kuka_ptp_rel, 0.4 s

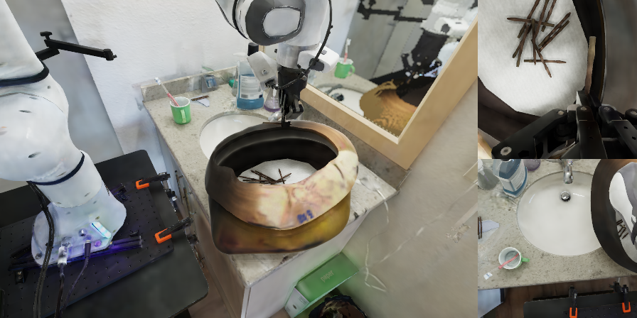R joints -7 1 -5 -126 -1 129 9, 533 -108 189, 4 -1 -100, 37 93 1, 5. Camera 128 -498 565, 40 60 -69, 85 -52 3

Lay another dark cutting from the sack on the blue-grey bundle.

PTP_REL {A1 2.68, A2 -1.12, A3 2.75, A4 -2.08, A5 -0.18, A6 1.63, A7 3.22}
GRIP(0.0)
